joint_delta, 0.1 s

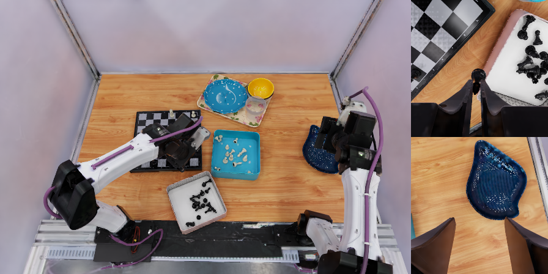R joints -15 52 56 -44 0 0, 254 -369 221, 73 -18 -65, -24 -97 0, 60. L joints -43 82 64 -51 -1 1, 211 111 120, 25 -23 -94, -69 -72 -1, 9. Camera -169 11 958, 51 2 -86, 2 -100 -2

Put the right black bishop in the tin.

L402466419526504507491
